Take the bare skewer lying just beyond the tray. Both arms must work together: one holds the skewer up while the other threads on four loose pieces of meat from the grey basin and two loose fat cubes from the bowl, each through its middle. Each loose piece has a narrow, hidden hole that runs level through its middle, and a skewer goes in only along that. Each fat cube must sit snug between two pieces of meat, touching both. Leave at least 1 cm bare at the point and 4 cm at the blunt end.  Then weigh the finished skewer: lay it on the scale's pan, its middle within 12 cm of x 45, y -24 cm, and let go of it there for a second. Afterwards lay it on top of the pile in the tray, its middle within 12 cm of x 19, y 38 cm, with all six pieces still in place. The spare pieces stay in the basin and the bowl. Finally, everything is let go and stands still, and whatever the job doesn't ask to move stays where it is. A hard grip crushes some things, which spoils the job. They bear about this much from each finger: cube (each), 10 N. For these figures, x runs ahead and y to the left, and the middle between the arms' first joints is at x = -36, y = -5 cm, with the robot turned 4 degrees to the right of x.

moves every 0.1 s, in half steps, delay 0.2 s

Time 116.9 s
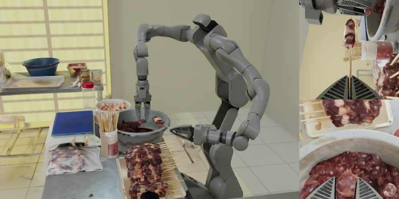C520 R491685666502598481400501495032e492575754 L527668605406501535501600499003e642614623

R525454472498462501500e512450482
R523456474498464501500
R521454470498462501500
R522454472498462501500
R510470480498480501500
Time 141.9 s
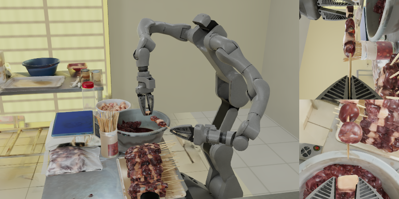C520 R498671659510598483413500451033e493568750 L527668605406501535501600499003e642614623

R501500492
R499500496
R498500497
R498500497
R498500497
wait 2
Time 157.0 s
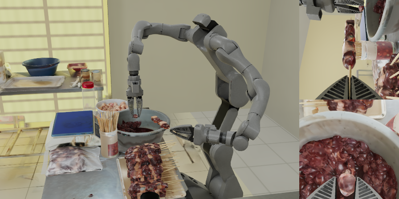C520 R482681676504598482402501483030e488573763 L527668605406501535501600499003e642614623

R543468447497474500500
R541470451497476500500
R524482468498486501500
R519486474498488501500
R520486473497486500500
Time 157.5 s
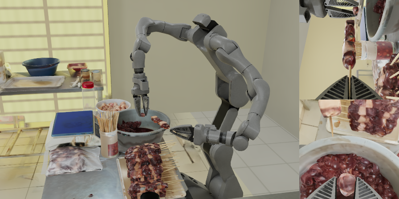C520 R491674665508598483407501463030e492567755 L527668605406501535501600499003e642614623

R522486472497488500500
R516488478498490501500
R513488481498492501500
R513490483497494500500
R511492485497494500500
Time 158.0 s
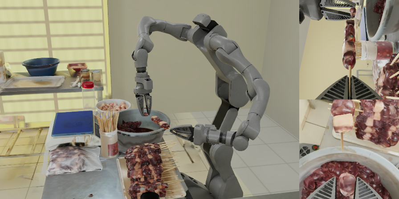C520 R496672661509598483411501454030e493565751 L527668605406501535501600499003e642614623

R509492486497494500500
R509492486497494500500
R509492486
R508494487500496500500
R506494491
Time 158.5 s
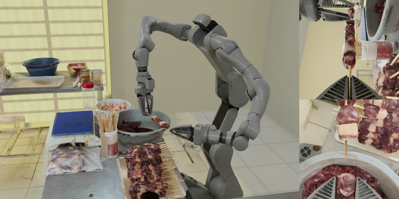C520 R498671659510598483413500451030e494564749 L527668605406501535501600499003e642614623

R503496493
R501498494e497508502
R502498496e497508502
R506498498
R503498498
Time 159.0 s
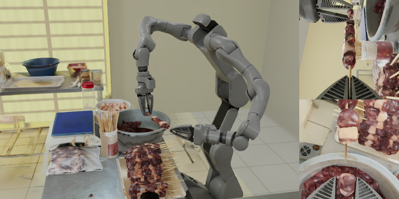C520 R498670657510598483414500449030e495564748 L527668605406501535501600499003e642614623

R503498498
hold
hold
hold
hold
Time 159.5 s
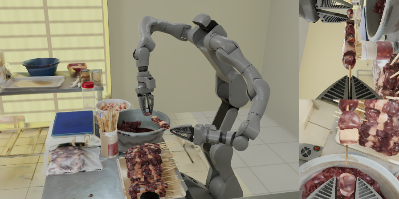C520 R498670657510598483414500449030e495564748 L527668605406501535501600499003e642614623

hold
R502500496
R504500492
R505498489
R505498489
R505500489
R504500492
R504500492
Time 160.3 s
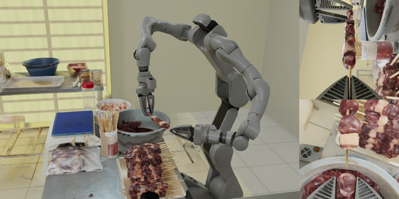C520 R499669655510598483414500449030e496565746 L527668605406501535501600499003e642614623

R505500489
R506500491
R506500491
R505498489
R505498489
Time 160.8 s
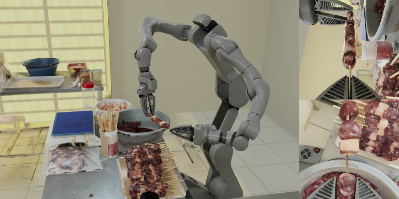C520 R501670653510598483414500449030e497565744 L527668605406501535501600499003e642614623

R503500493
R504500492
R506500491
R507498490
R506498488
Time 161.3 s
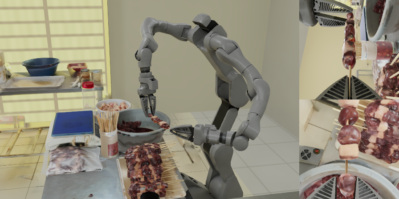C520 R502669651510598483414500449030e498566743 L527668605406501535501600499003e642614623

R506500488
R506500488
R507500490
R506498488e503516493
R505498489e503516493
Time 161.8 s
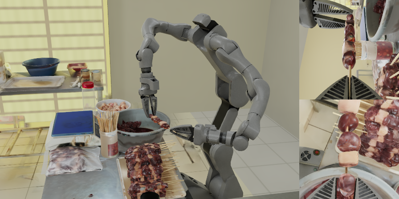C520 R503669649510598483414500449030e499567740 L527668605406501535501600499003e642614623

R507504493
R509502491
R511500487
R513498483
R500500500500500500500
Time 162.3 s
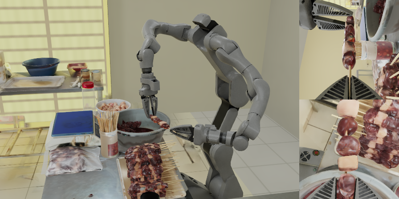C520 R504669647509598484413500450030e501569738 L527668605406501534501600499003e642614623

R500500500
hold
hold
hold
hold
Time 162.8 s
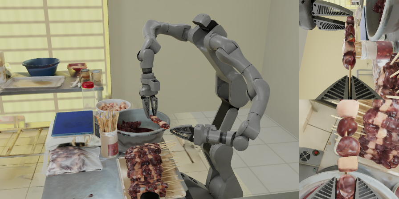C520 R504670647509598484413500450030e501569738 L527668605406501534501600499003e642614623

R502500499500500500511
R502500499500500500511
R499500498500500500506
hold
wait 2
R501500504499498498500
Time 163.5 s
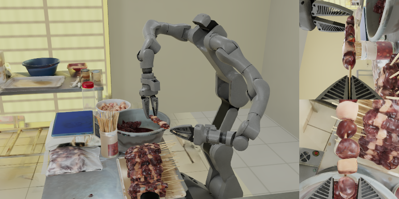C520 R504669646509598484413500450039e501569737 L527668605406501535501600499003e642614623

R500500507
R499502506
hold
R500500500497498500489
R500500500497498500489
R500500500500500500495
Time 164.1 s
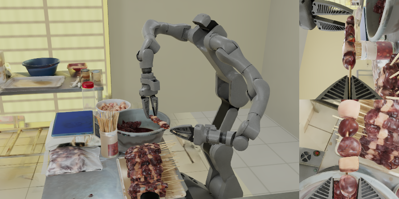C520 R504669647510598483414500449036e500569739 L527668605406501535501600499003e642614623

hold
hold
hold
hold
hold
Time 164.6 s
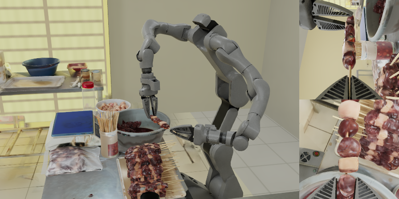C520 R504669647510598483414500449029e500569739 L527668605406501535501600499003e642614623

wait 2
R502500496
R507500493
R507500490
R507498490
R506498488
R506498488
R508498487
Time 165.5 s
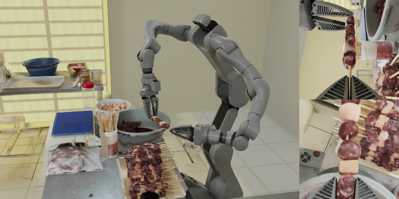C520 R505670646510598483414500449029e501569738 L527668605406501535501600499003e642614623

R505498489
R505498489e505516494
R506500488e506518491
R509504489
R506500491
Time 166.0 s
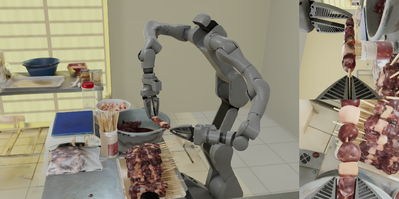C520 R506669644510598483414500449029e503570736 L527668605406501535501600499003e642614623

R503498493
hold
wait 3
R503500493
R504498492
R504498495
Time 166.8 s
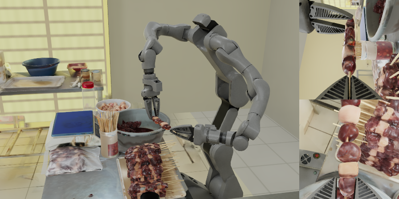C520 R507669643510598483414500449029e504572734 L527668605406501535501600499003e642614623

hold
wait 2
R502500499500500500514
R502500499500500500514
R500500500500500500508
hold
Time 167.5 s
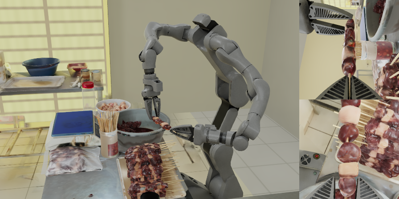C520 R507669642510598483414500449038e504572734 L527668605406501535501600499003e642614623

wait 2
R485500523
R471500545
R462496560
R461496565
R459498566500504500500 Le497488492
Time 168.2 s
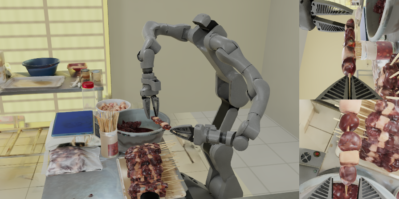C520 R504669647510598483414500449042e500571739 L527668605406501535501600499003e642614623

R463496568500510500500 Le497486490
R465492572500514500500 Le497484490
R465490572500514500500e471502573 Le497482490
R465490572500514500500e475502572 L488500514505498496499e510488500
R468494575500516500500 L475502528509496491499e521492509
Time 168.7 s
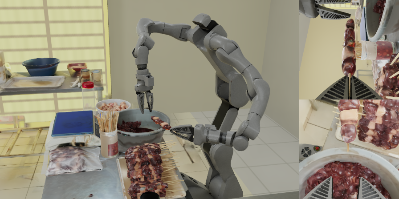C520 R496668663510598482411500454042e491568756 L527668605406501535501600499003e643614623

R471492573500518500500 L475510538509496489499
R470492571500516500500 L468506548513494488499
R470492571500516500500 L462506560517494486499
R470490571500516500500e497480571 L460506564517494486499e534496523
R479494547500510500500e499472547 L475504538510494490499e520486508
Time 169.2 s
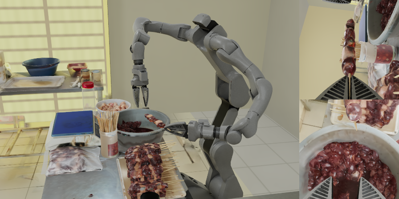C520 R489665680507598480406500466042e487568773 L519668613405506530509599509003e648615627

R476490542498510501500 L477510536511494487499
R475488555498512501500 L463508548514492485499
R471492570500516500500 L458508558516492484499
R482498550500512500500 L472506537510494490499
R482498550500512500500e508480546 L472504537510494490499
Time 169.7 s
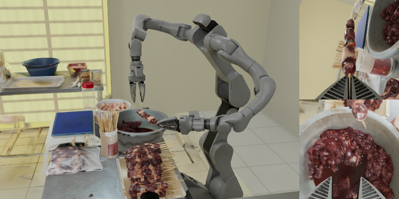C520 R483663694505597478403500476042e487565787 L510668625404513526519596522003e654614631

R481496563502514499500e514478557 L462504547515492487499
R471486563498514501500 L456502556517492486499
R483492544498510501500 L470502534510494490499
R483496549500512500500 L470500534510494490499
R481496563500516500500 L459502546515492487499
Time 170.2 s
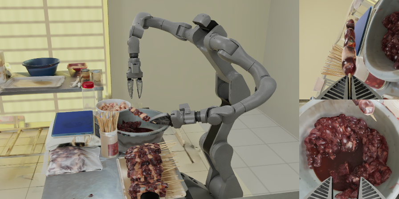C520 R478662707503597476401500487042e489562801 L501669636405520522527590534003e656616635

R479498574500518500500e527490565 L453498554518492487499
R487498551500512500500e519484540 L468496531511494492499
R484488539498510501500 L466494532510494490499
R484492556498514501500 L457500546515492487499
R483496572500518500500 L450494553516492488499
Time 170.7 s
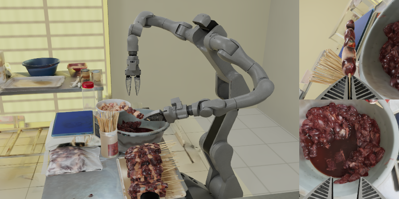C520 R474661720500597476400500499042e494562813 L492670647406528520534582546003e653621637

R486498549500512500500 L467492529510494493499
R486498549500512500500 L464490528511492492499
R487498564500516500500 L455500544515492487499
R484498573500518500500e542504551 L446492549516490488499
R488498548500512500500e528494532 L461490525510494493499
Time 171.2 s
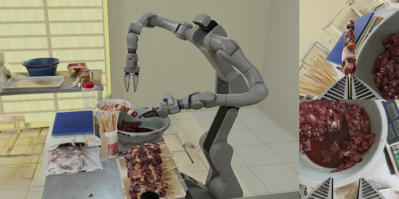C520 R470660733497597475401500511042e500564824 L483672659409536518540571558003e646629638

R482488540498512501500 L460490524510494493499
R482492554498516501500 L452500539515490487499
R484496570500518500500 L442494542518488487499
R492498547499512498500 L457486519511492495499
R498500518 L456490517511492495499
